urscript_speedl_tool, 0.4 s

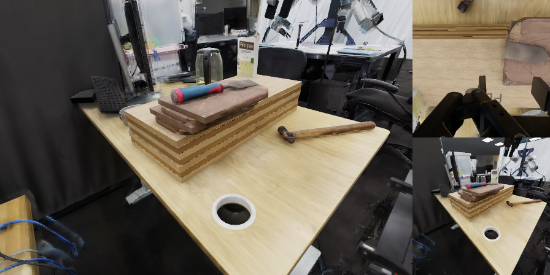R 171 -8 559, -16 96 22, -74 2 -67, 58. Camera 357, -2 50 86, 100 4 0

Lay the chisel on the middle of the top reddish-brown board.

speedl(in_tool([0.000, 0.001, 0.000, 0.00, 0.00, -0.01]), a=5)
rq_move(88)
